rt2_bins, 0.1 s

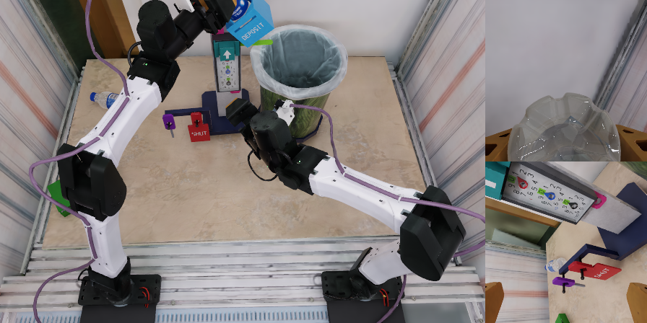R 349 -16 264, 85 37 -37, -14 -52 -84, 86. L 527 31 477, 74 -65 20, -66 -64 38, 55. Camera -168 -5 967, 49 0 -87, -2 -100 -1

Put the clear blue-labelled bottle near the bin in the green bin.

0 128 128 128 128 128 128 20 128 128 129 128 128 128 115
